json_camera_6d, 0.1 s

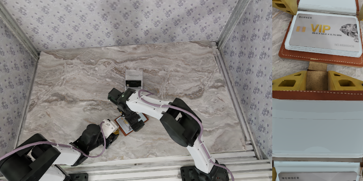R -26 148 933, 3 47 88, 61 69 -39, 92. L -105 198 914, 59 -20 78, 68 64 -36, 20. Camera 913, -2 -47 -88
{"right": {"position": [-0.026, 0.148, 0.933], "rotation": [0.794, -0.545, 0.268, 0.607, 0.692, -0.391], "gripper": 0.092}, "left": {"position": [-0.105, 0.198, 0.914], "rotation": [0.427, -0.744, -0.513, 0.684, 0.637, -0.355], "gripper": 0.020}}

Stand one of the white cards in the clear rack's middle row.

{"right": {"position": [-0.026, 0.148, 0.933], "rotation": [0.794, -0.545, 0.269, 0.607, 0.692, -0.391], "gripper": 0.092}, "left": {"position": [-0.105, 0.198, 0.914], "rotation": [0.427, -0.745, -0.512, 0.685, 0.637, -0.354], "gripper": 0.017}}
